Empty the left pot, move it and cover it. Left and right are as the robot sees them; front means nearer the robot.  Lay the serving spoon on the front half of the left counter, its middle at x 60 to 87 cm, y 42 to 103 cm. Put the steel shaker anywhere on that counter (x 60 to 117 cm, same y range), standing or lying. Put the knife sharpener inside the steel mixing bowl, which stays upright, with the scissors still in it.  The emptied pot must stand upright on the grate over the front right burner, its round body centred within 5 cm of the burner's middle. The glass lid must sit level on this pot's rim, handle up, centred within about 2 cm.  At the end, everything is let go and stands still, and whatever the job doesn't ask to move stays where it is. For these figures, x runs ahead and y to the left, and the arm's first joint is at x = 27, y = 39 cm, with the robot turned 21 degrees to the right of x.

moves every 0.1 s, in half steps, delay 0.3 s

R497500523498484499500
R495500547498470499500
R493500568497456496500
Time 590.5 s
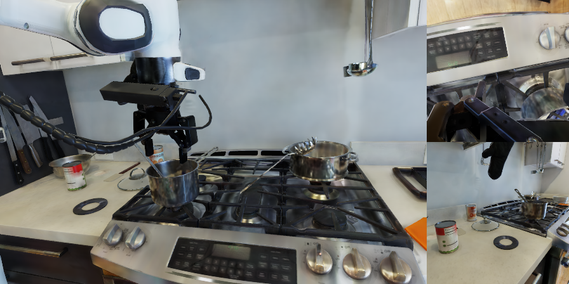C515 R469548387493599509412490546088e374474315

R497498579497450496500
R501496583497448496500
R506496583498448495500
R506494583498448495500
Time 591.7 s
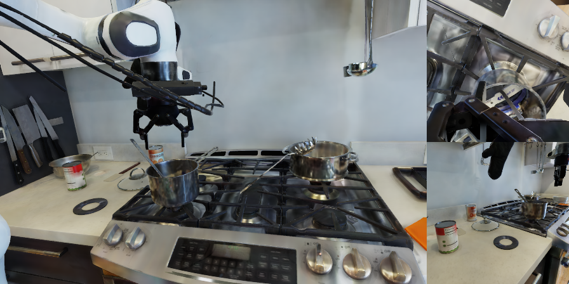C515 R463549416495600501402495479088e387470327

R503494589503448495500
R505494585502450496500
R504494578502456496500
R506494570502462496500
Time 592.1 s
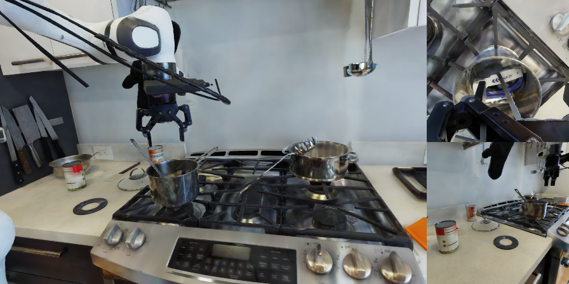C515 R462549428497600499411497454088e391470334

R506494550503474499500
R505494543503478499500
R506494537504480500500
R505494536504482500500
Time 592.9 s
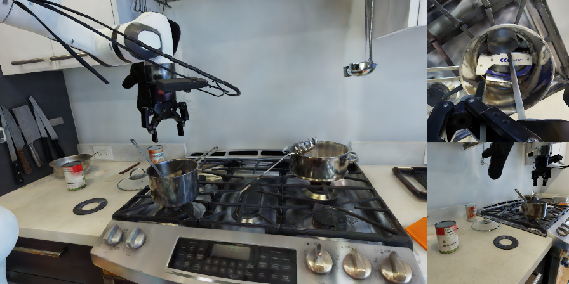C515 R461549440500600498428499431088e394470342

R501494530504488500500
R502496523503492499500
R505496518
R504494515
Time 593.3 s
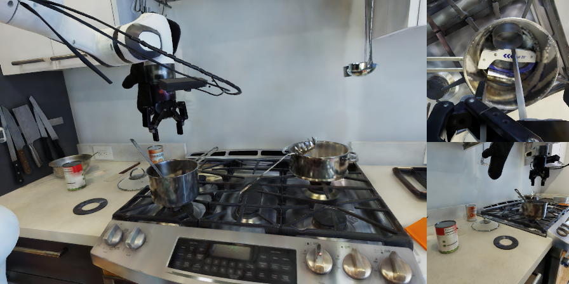C515 R461549443500600499432499426088e395470344

R504494513
R504494513
R504496511
R502498510
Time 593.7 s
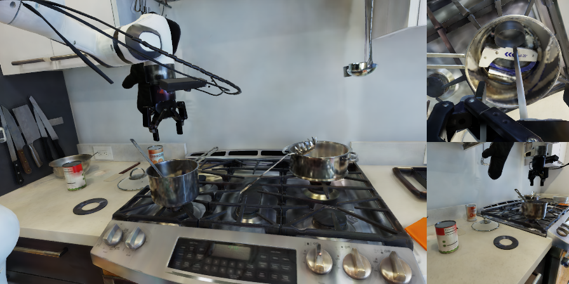C515 R461549443501600499433500426088e395470345

R502500505
hold
hold
hold
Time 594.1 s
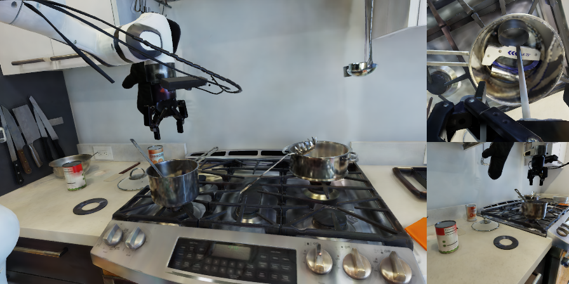C515 R461548445501600500434500425088e395470345

hold
hold
R478508509511498514467
R453518519521494526467
R437526524528492534470
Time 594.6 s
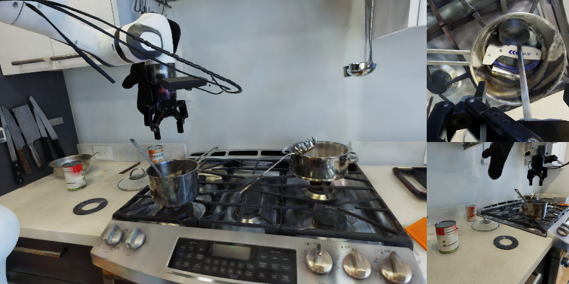C515 R462548445501600500434500425088e395470346

R431534522530492538480
R425540521530492538490
R420544521530492538500
R424550518525492530500
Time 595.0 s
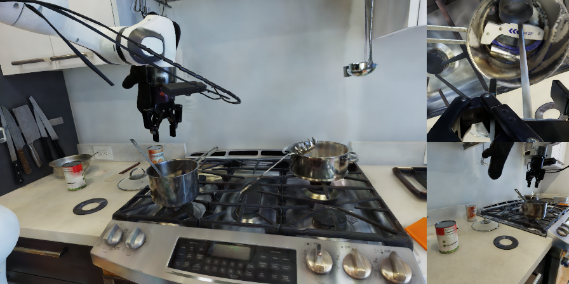C515 R454550451485598511436499423055e396470346

R433550514520494523500
R442546509514496516500
R458532504509498509500
R469530500506498505500
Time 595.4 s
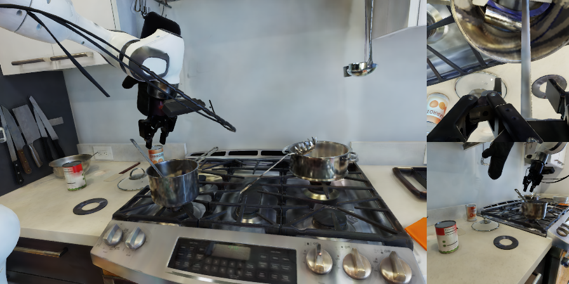C515 R444556455468592524439499421055e396470345

R473526500
R476528499
R479526498503498504500
R479526498
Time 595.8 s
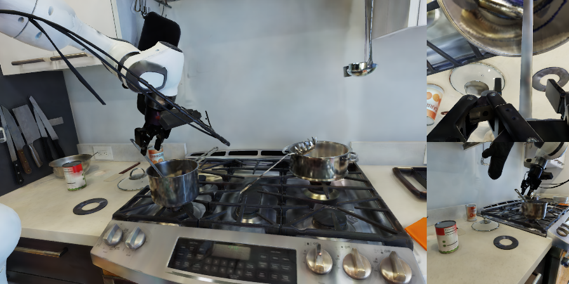C515 R440561457464589527440500420055e396470345

R480526499
R482526500
R482524500
R484518496
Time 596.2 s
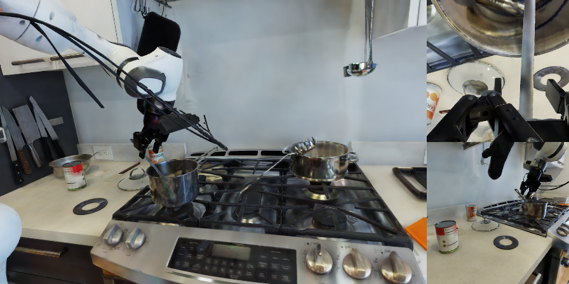C515 R438564458463589528440500420055e396470346

R487514496
R487510494
R489508495
R489506495
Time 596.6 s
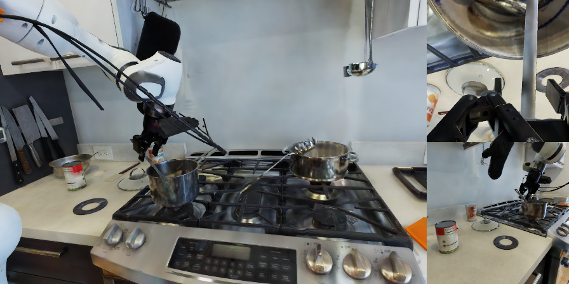C515 R437566459463589528440500420055e396470347

R489506495
R490506493
R492502494
R496500496
R497496496
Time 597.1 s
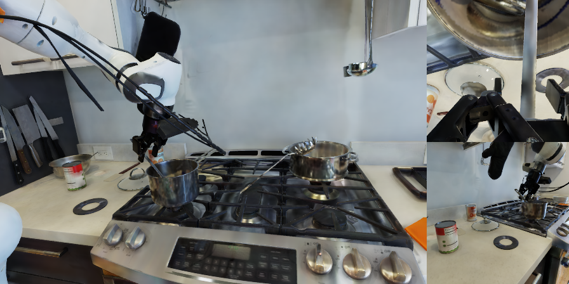C515 R437567459463589527441500419055e396470347

R497494496
R497494496
R499496497
hold
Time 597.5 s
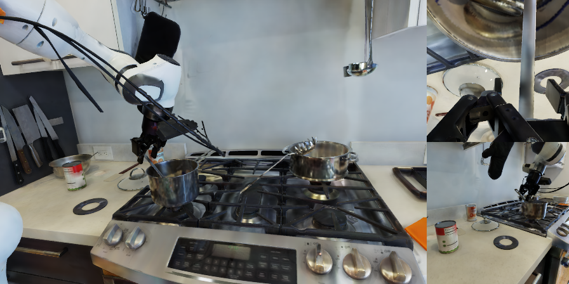C515 R436567458463589527441500419055e396470347

hold
hold
hold
hold
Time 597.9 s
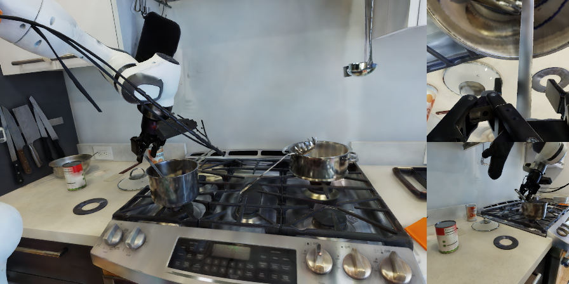C515 R436566458463588528441501419055e396470346

R502500501499500502460
R502500501499500502460
R502500501499500502460
R499500502499500502460
R499500502500500500468
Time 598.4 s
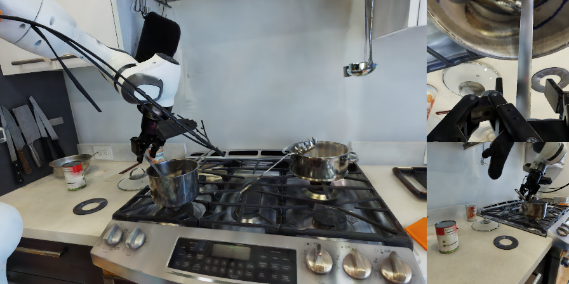C515 R436566458463588528441500420042e396470346

R499500502500500500478
R499500502500500500485
R499500502500500500485
R499500502500500500485
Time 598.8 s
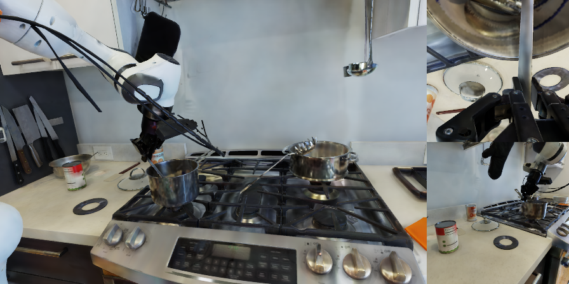C515 R436566458463588528440500420015e396470346

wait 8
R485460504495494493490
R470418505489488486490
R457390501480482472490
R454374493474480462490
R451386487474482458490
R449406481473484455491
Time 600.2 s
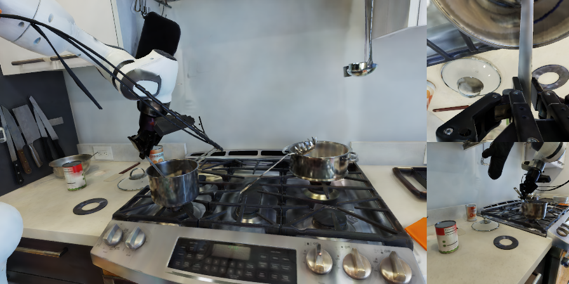C515 R432560460465591524445501416015e395470345

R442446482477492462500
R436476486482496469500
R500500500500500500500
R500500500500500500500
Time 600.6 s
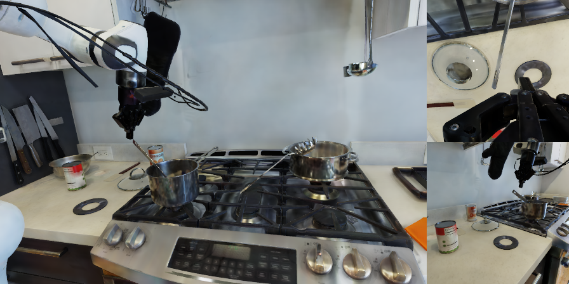C515 R423546460479597512455502411001e392470342

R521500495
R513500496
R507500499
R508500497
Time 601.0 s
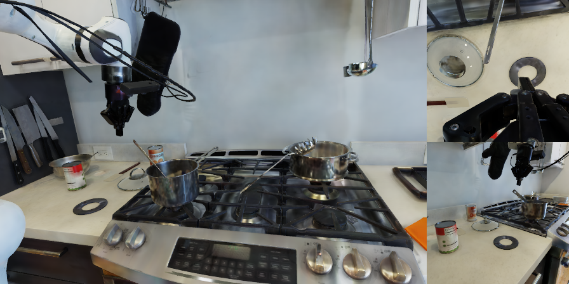C515 R417544461483598509457501410001e391470341

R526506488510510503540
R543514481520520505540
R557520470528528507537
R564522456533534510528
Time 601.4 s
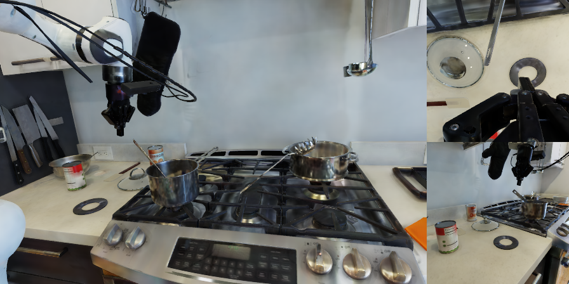C515 R417544461483598510457502410003e391470340

R561520450536534509518
R556520445538534508509
R548518448538530505500
R540518451532528503500
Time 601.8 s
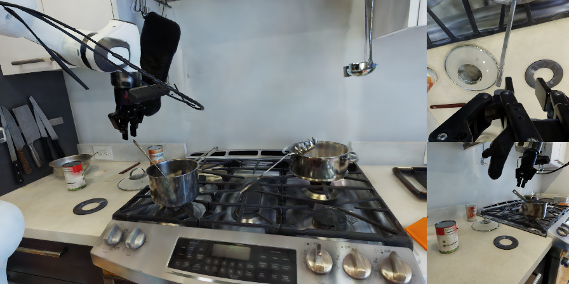C515 R427547459482595526443511419040e391470334

R532514458528522503500
R519510467520516501500
R516508472517512502500
R516506477513510500500
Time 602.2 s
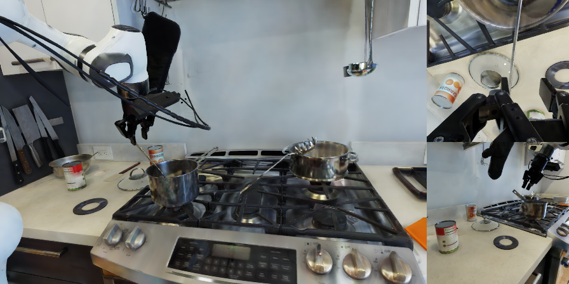C515 R435550455485589543431522431041e389471324

R520506478513510500500
R520504478513510500500
R520504478513510500500
R518504478514510498500
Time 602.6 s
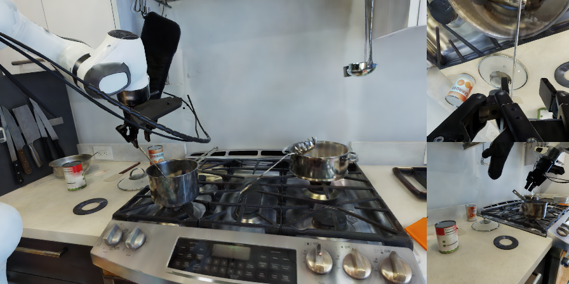C515 R437551453487586550427526436041e388472319

R515504479512508499500
R510502480510506498500
R506500483505504498500
R505498485
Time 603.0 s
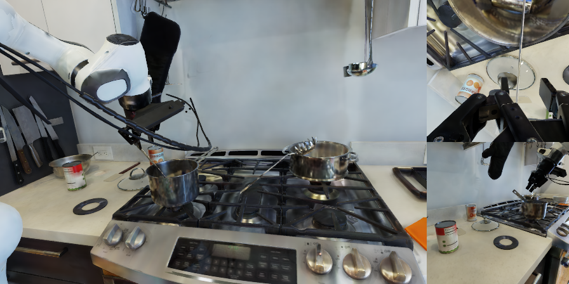C515 R440552452489583555424529441041e388473317

R504498487
R504498488
R504500488
R503500490
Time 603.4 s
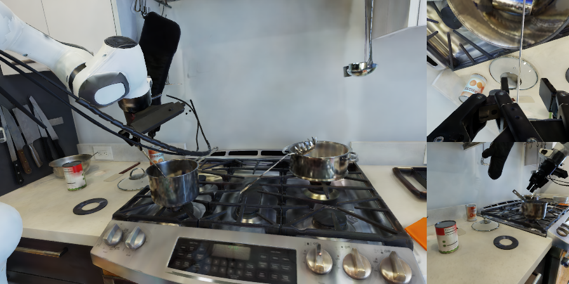C515 R440552451490582556424530443041e388473315

R502498492
R500498496
hold
hold
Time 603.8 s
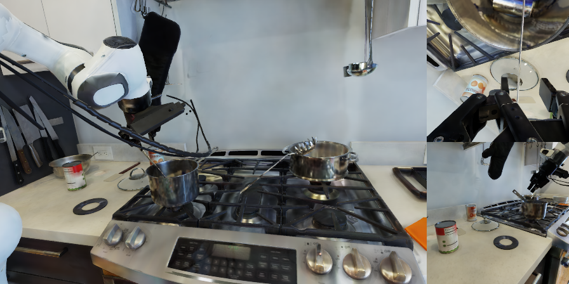C515 R441552450491582557423530443041e387473314

hold
hold
hold
hold
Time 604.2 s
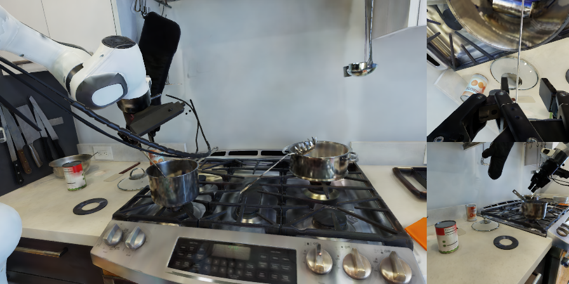C515 R441552449491582557424531443041e387474314

hold
R499522515
R497540528
R493556537
R491560540
R491554540
R496536531
R498526526
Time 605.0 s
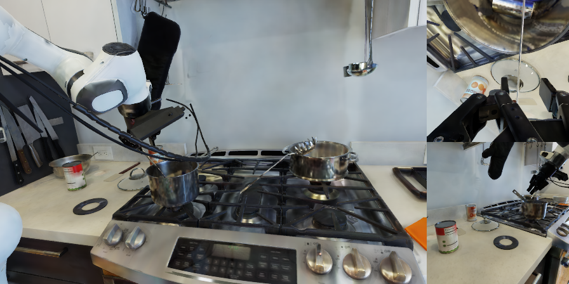C515 R440557452492581557423531444041e388473317

R499520524
R499516524
R497518523
R497518523
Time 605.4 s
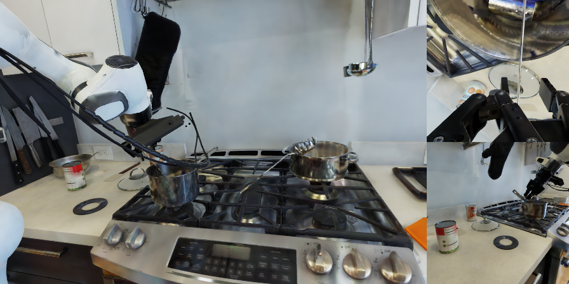C515 R439563455492582557423531444041e390471322

R497518523
R499518524
R499512520
R500506518
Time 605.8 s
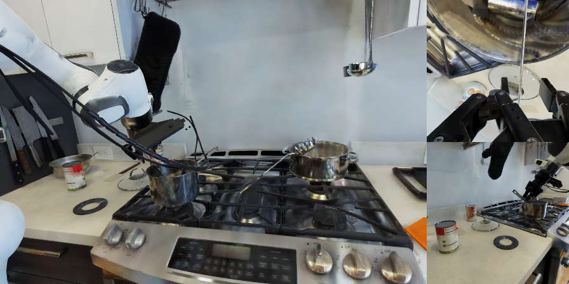C515 R439565457492582557423531444041e391471324

R501502516
R502498514
R502498514
R502498514
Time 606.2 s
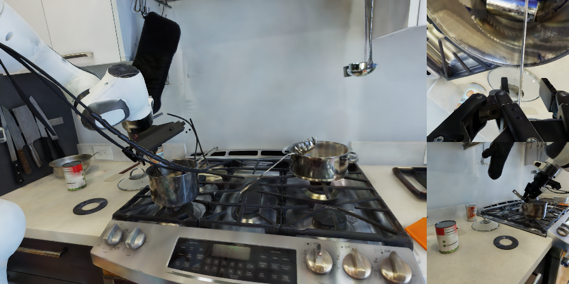C515 R439567457492582557423531444041e392471326

R500498513
R501500512
R501500507
hold
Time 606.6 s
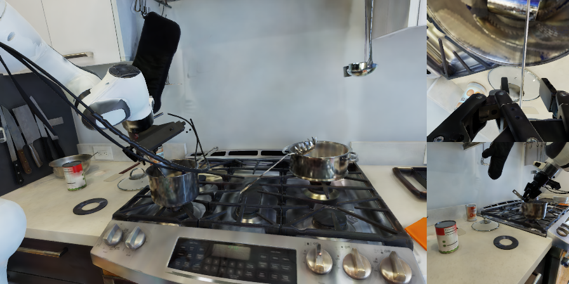C515 R439567458491582557423531444041e393471326

hold
hold
hold
hold
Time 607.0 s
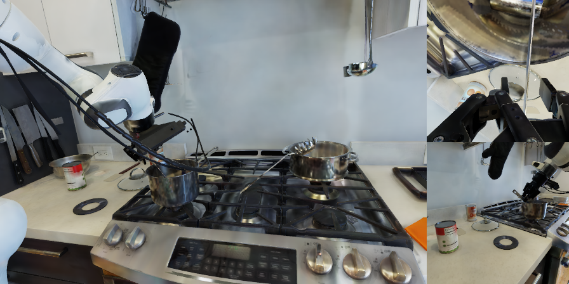C515 R439567459491582557424531443041e394471328

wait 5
R499498497502500501460
R499498497502500501460
R499498497502500501463
R497500496500500500473
R496500498500500500483
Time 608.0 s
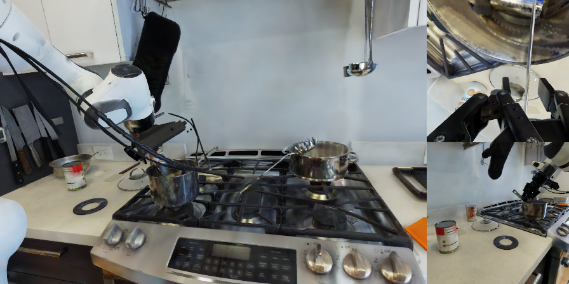C515 R439567459491582557423531444032e394471328

R496500498500500500493
R496500498
R496500498
R496500498
